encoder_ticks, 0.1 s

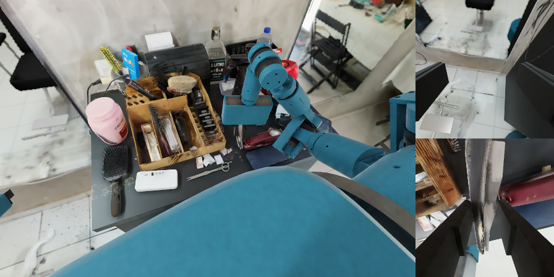R joints 141 -75 52 115 62 -136 -83, 364 -356 93, 1 1 -100, -47 -88 -1, 25. L joints -111 -38 165 -123 18 68 -87, 544 420 43, 77 -1 -64, -1 -100 1, 72. Torso joints 416. Base. Head -30 54. Camera 53 -31 650, 50 -31 -81, -50 -87 2
3653,1198,2643,3362,2750,504,1109,25,782,1612,3930,648,2256,2822,1053,72,416,0,0,2048,1707,2661

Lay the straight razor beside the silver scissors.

3665,1204,2640,3362,2772,511,1150,18,782,1612,3930,648,2256,2822,1053,72,416,0,0,2048,1707,2661
